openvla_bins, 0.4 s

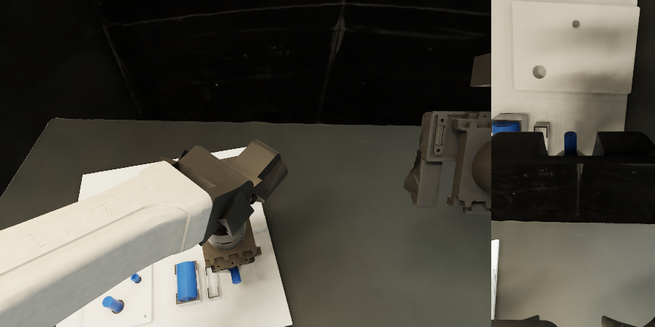R 249 29 369, 6 -18 98, 100 1 -6, 73. L -20 172 477, -2 42 91, 97 -19 11, 12. Camera 539, -3 -60 -80

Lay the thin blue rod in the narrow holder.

128 128 128 128 128 128 252 110 134 130 127 130 129 0
